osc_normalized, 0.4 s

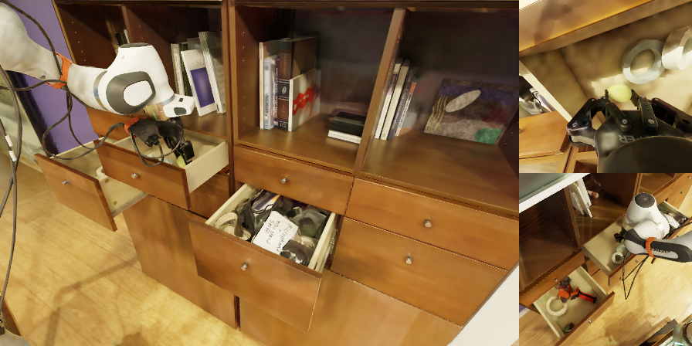R 572 -28 -81, 22 -5 -97, 22 98 -1, 53. Camera 101 -595 320, 72 44 -53, 53 -85 2

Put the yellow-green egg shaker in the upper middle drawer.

[0.000, 0.000, 0.006, 0.008, 0.004, 0.009, -0.51]
